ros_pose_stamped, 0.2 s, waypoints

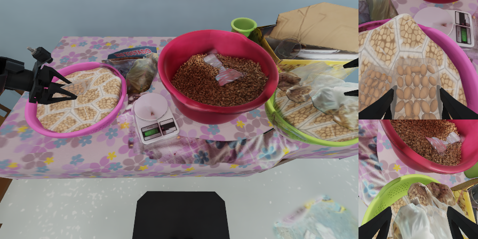R 482 -392 282, 38 56 -74, 92 -16 35, 70. L 531 366 173, 30 -60 -74, -90 -45 0, 49. Base. Camera 219 24 529, 51 -1 -86, 0 -100 1
right_pose: {position: {x: 0.4825, y: -0.3918, z: 0.2820}, orientation: {x: -0.675, y: -0.643, z: -0.354, w: 0.076}}
right_gripper: {position: 0.0701}
left_pose: {position: {x: 0.5306, y: 0.3663, z: 0.1730}, orientation: {x: 0.793, y: -0.491, z: 0.306, w: 0.189}}
left_gripper: {position: 0.0489}
base: {forward: 0.0000, left: 0.0000, turn_left: 0.000}

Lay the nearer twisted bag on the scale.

right_pose: {position: {x: 0.4825, y: -0.3918, z: 0.2820}, orientation: {x: -0.674, y: -0.644, z: -0.354, w: 0.076}}
right_gripper: {position: 0.0708}
left_pose: {position: {x: 0.5307, y: 0.3660, z: 0.1742}, orientation: {x: 0.793, y: -0.491, z: 0.306, w: 0.189}}
left_gripper: {position: 0.0438}
base: {forward: 0.0000, left: -0.0002, turn_left: 0.000}
